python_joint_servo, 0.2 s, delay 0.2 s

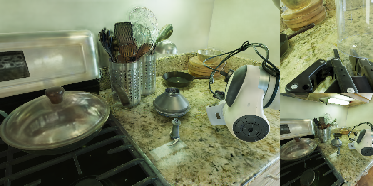R joints 34 39 -24 -132 -114 123 15, 572 -105 30, 65 -72 -25, -76 -57 -32, 25. Camera 187 498 366, 79 -41 -45, -47 -89 -1
arm.servo_j([0.587, 0.676, -0.414, -2.303, -1.998, 2.147, 0.262])
arm.gripper.move(0.025)

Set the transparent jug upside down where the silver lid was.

arm.servo_j([0.607, 0.622, -0.373, -2.360, -1.926, 2.161, 0.185])
